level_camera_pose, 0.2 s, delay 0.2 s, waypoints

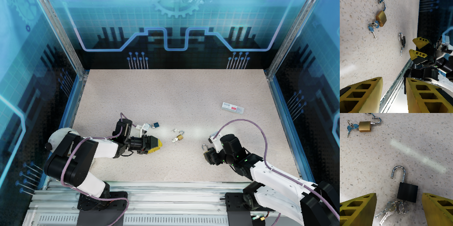R 189 886 378, -35 76 55, 85 1 53, 53. L -55 858 387, 92 39 7, 39 -92 -3, 27. Camera 938, -1 83 55, 100 1 0
R547722345465576555585501553053 L486714347592539507539408497027

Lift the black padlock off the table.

R551719343470572563591500542053 L490706345596528507529404494026
